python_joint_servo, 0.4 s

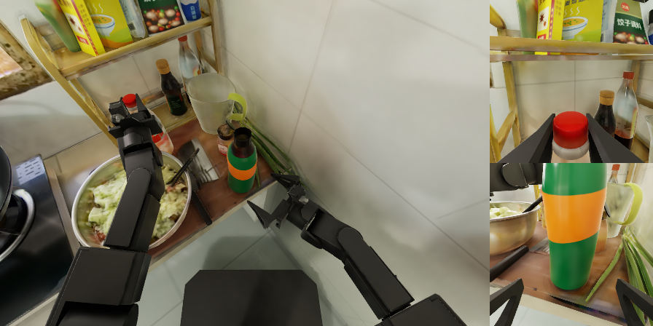R joints 7 14 22 -86 -1 28 -13, 447 -22 87, 64 77 -9, 77 -64 1, 99. L joints 7 -9 -6 86 9 24 10, 623 306 229, 92 32 21, 33 -94 0, 32. Torso joints 12. Base. Camera 219 24 614, 50 0 -86, 0 -100 0
right.servo_j([0.121, 0.236, 0.381, -1.499, -0.021, 0.493, -0.224])
right.gripper.move(0.099)
left.servo_j([0.115, -0.157, -0.103, 1.509, 0.154, 0.427, 0.168])
left.gripper.move(0.032)
torso.move(0.012)
base.move(0.000, 0.000, 0.000)

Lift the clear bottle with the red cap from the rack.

right.gripper.move(0.100)
left.servo_j([0.115, -0.157, -0.103, 1.501, 0.155, 0.425, 0.159])
left.gripper.move(0.070)
